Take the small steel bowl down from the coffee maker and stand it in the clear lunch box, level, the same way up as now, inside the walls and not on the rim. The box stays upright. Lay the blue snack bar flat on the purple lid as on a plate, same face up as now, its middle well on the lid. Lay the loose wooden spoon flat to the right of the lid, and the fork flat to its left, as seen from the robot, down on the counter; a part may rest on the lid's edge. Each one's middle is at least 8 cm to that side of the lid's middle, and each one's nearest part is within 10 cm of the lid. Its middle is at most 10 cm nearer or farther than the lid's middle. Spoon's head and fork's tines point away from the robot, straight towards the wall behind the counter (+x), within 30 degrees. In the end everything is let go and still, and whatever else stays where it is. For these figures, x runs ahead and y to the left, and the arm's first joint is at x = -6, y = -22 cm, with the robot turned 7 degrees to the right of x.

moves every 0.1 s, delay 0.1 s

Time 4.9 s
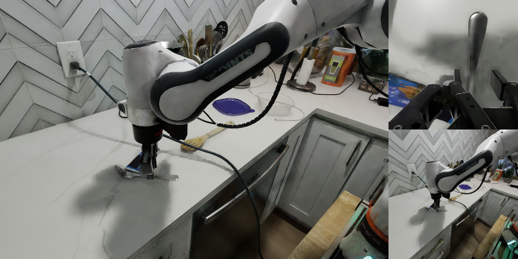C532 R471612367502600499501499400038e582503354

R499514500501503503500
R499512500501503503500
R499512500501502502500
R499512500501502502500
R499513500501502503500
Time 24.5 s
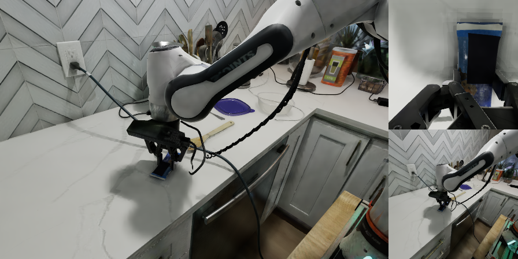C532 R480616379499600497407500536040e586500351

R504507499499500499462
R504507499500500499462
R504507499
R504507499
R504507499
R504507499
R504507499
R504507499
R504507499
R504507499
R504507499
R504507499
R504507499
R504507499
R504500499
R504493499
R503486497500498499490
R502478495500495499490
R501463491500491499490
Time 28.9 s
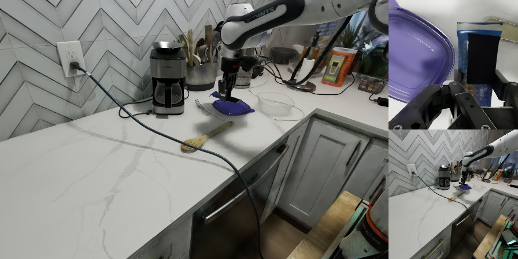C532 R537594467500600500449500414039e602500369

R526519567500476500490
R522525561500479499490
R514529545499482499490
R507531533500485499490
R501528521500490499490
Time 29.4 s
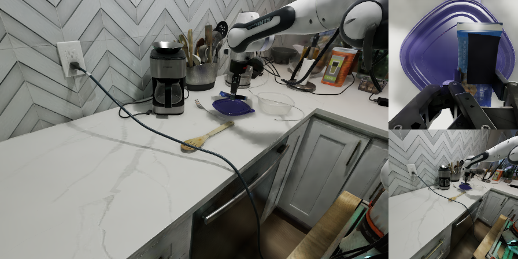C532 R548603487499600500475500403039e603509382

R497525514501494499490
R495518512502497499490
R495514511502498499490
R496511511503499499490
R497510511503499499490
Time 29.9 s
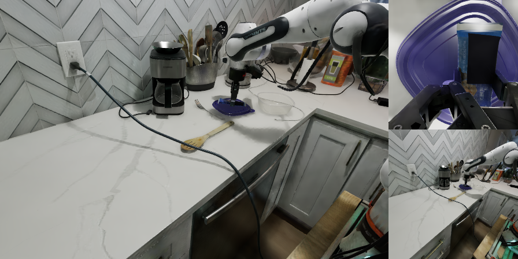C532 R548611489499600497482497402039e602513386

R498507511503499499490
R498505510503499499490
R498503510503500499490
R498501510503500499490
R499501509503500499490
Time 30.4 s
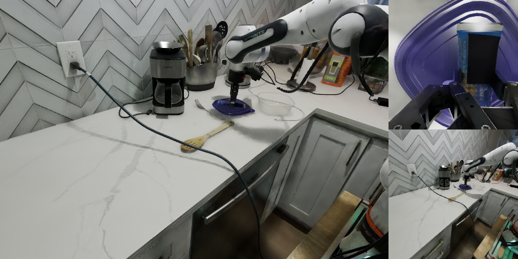C532 R548613489499600497482497402039e601514387

R499501509503500499490
R499501508
R500501507
R500501505
R500501503
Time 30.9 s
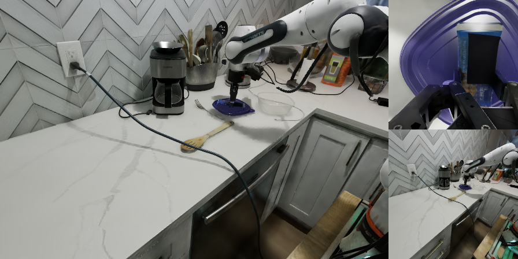C532 R548613491499600500483499402039e601514387

hold
hold
hold
hold
hold
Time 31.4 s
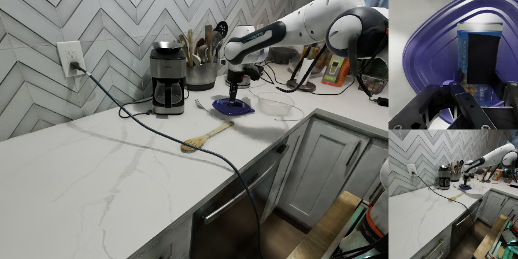C532 R548613492500600500483500402039e601515388

hold
hold
R501500499500500500524
R501500499500500500524
R501500499500500500524
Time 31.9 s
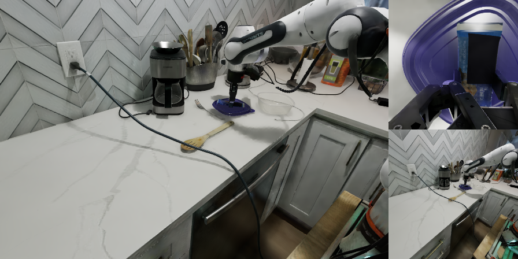C532 R548613492500600500482500402042e601515388

R501500499500500500517
R501500499500500500508
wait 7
R500490499
R500480499
R498473494500496501489
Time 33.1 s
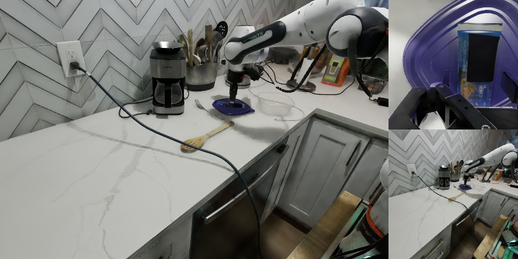C532 R548613492500600500482500402063e601514387

R496468488499493501489
R489469470497486502491
R483473454496480503500
R476481434495474505500
R472486420495470507500
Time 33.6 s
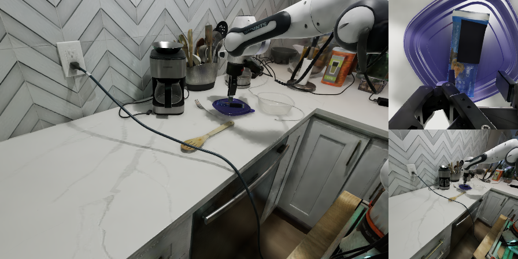C532 R543604487498600502495502400051e602510382

R471491412495468508500
R472493410496467508500
R474496411496467508500
R474497412497467509500
R475500417497468509500
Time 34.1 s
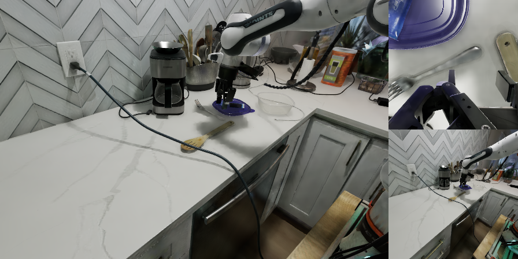C532 R529601458492599494534497406051e604500370

R476501421498469509500
R480504433498473508500
R483507442499477507500
R488510459499482506500
R492512472499486505500
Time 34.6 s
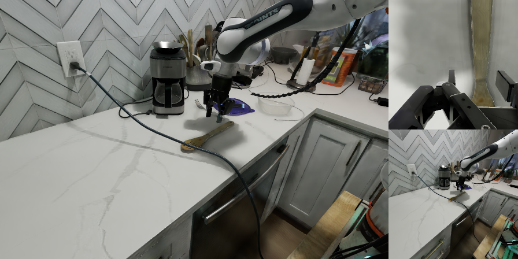C532 R519604432488598487564498423051e605495359

R496507484499491504500
R497502492499495504500
R497498495499497504500
R496496497499498503500
R497496497499498503500
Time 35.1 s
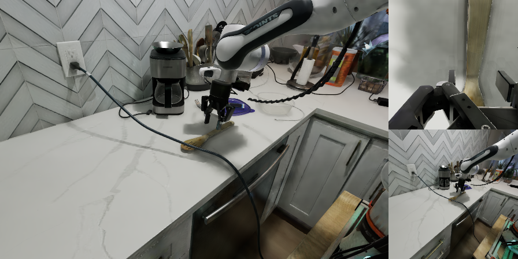C532 R519607428488598486571499429051e605494358

R497496497499498503500
R497496497
R499497498
R500498499
hold
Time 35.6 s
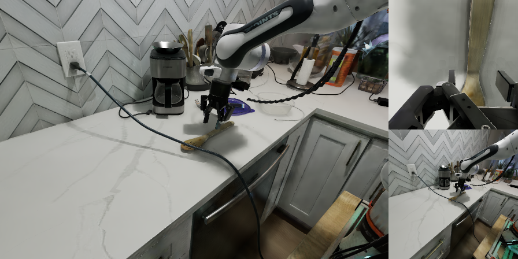C532 R518606427485598485572500431051e605494358

hold
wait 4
R500503500
R501506499500501500500
R501507499
R501509498
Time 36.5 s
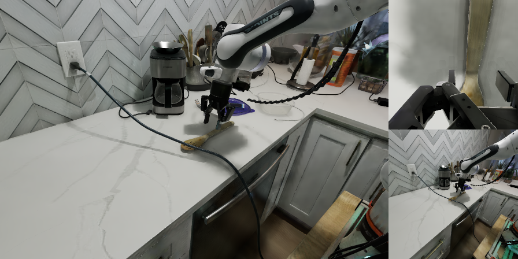C532 R518607427485598485572500430051e605494357

R501509499500502500500
R500509499
R499509499
R499510500
R498509500
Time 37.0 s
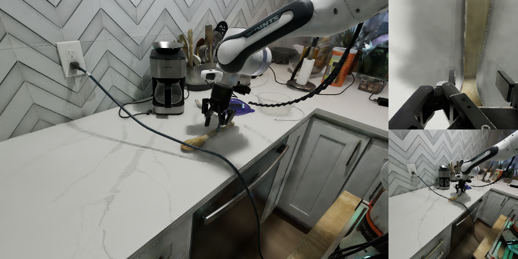C532 R519609426485598485571500430051e605494357

R498510500
R497512501
R496512501
R496513501
R495513502
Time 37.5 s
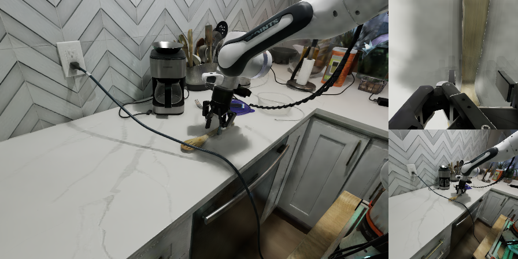C532 R520612426485598486571500429051e605494358

R495513502
R495513502
R495513502
R495513501
R495513501
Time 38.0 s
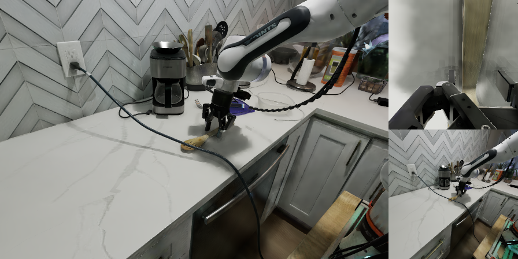C532 R520615426485598485570500429051e605495359

R495513502
R495513502
R495513502
R500500500
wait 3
R500500500500500500460
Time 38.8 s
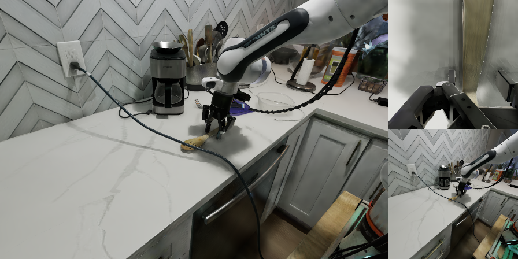C532 R520616425485598485570500429051e604495359

R500500500500500500460
R500501500500500500460
R500502499500500500462
R500503499500500500471
R500502499500500500476
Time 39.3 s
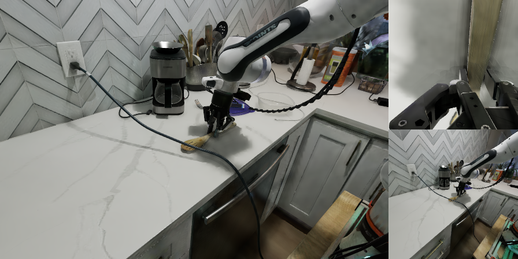C532 R520615426485598486570501429025e605495359

R500502499500500500476
R500502499500500500476
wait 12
R500495499
R500488499
R504485502499503500490
R507482505499506500490
R517475513499513499490
R527470519499520499490
R537463530499529498490
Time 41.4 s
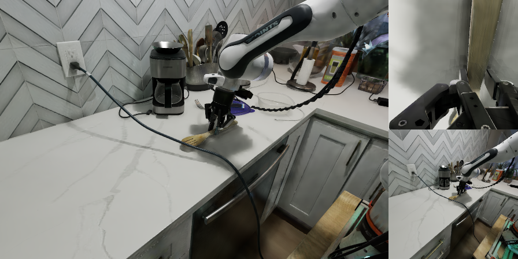C532 R521612428483598487566502425025e606494358

R543459538499536498490
R543460547498541498490
R540464552498544499490
R533471559498546499490
R526476565498547500490
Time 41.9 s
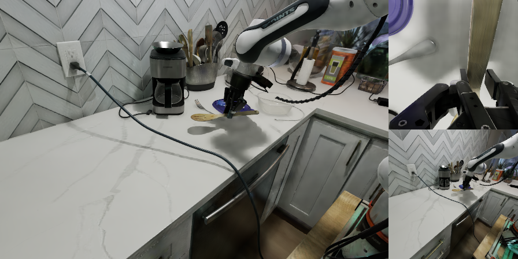C532 R537601445479598496525502403025e610492354

R521480571498547500490
R519484577499547499490
R518488582499547498490
R517491585499547498490
R515495586499547498490
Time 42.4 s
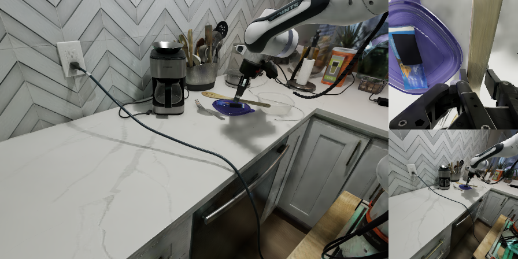C532 R547594467479598507467500406025e612494360

R514498586500546498490
R510503582500539498490
R506506577500533498490
R504510572499526498490
R503512570499522497490
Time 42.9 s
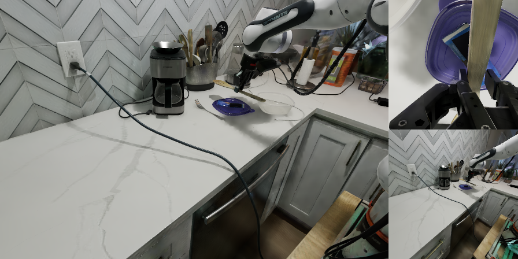C532 R553595493484597516426499433025e609502374

R503515568499520497490
R503518567499519496490
R502519561499518496490
R502520556499516496490
R502518546499510496490
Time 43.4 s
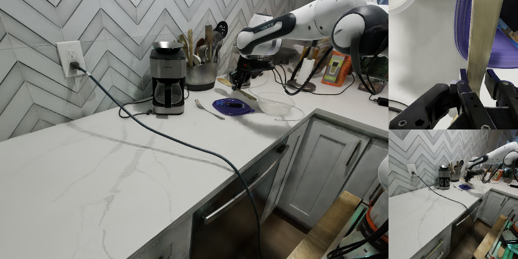C532 R555601513487597518412497452025e605515389

R503516538500505496490
R505515530500500496490
R507514525500497496490
R510515522500494496490
R511515520500492496490
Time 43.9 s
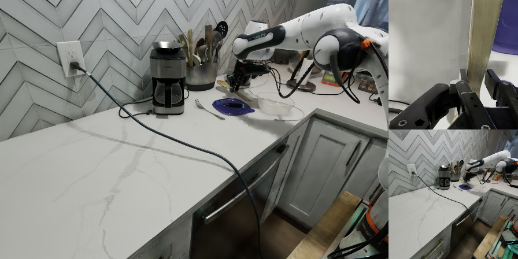C532 R555608523487597519411497454025e603526397

R510514517499493496490
R508512514499495497490
R506510511499497497490
R505508509499498497490
R504505506
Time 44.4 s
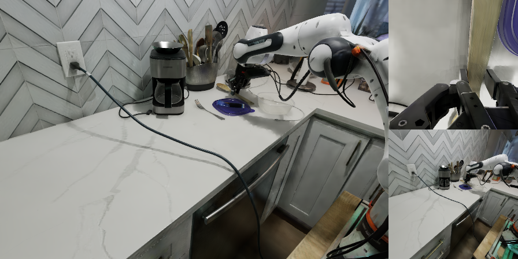C532 R558613527487598518414498448025e603532401

R503502505
R503500504
R504498504
R504498504
R504499504
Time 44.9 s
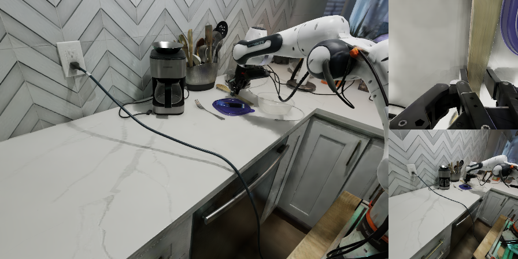C532 R558614527487598518415498448025e603533402

R503499505
R502498505
R501499504
R500499502
hold
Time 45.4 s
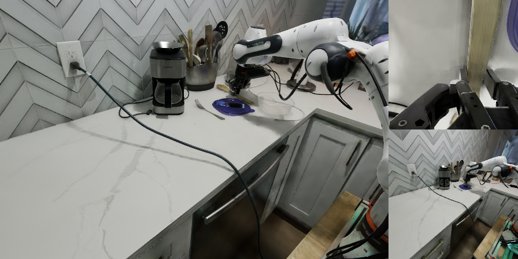C532 R559614528490598517415500447025e603535403

hold
hold
hold
hold
hold
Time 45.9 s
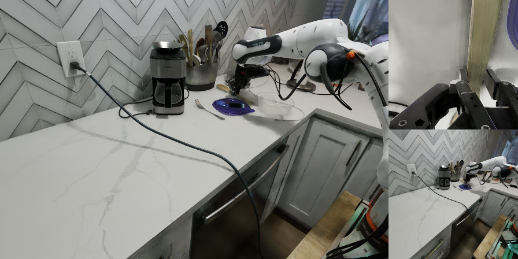C532 R559614528489598517415500447025e603536403

hold
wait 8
R501499499500500500517
R501499499500500500517
R501499499500500500517
R501500499500500500510
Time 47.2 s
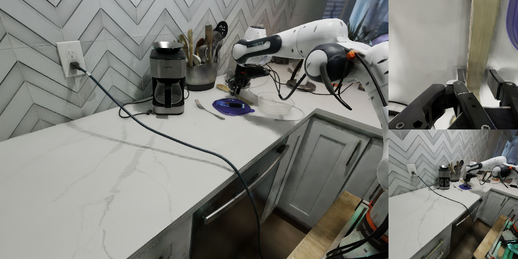C532 R558614528489598517415500448036e603536403

hold
R501502499
hold
hold
hold
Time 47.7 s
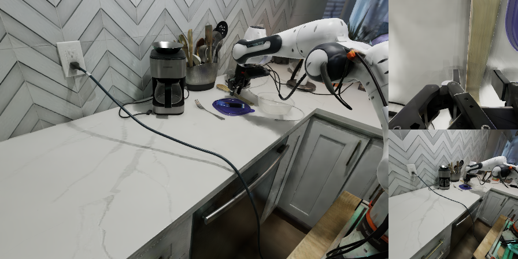C532 R558614528490598517415500447042e603535403

hold
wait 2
R500489501501500500488
R500479501501501500488
R500461501500505503491
R500446500498509506500
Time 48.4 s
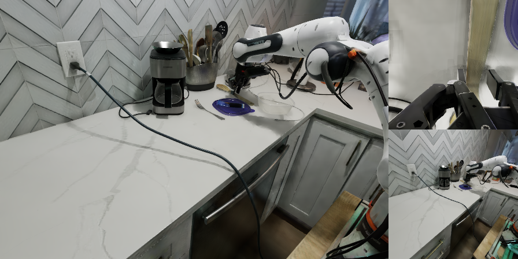C532 R559611529489598518415500448029e603534402

R500431498496513509500
R498421499496515512500
R495416499495516514500
R492416498495517516500
R486418495495517516500e502515509
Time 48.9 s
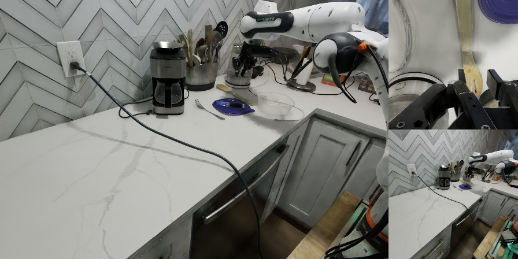C532 R560584528484597519407491464029e605529400

R481421493496517516500
R472427485496517516500
R464432480496517517500
R454445469496516516500
R447451459495516516500
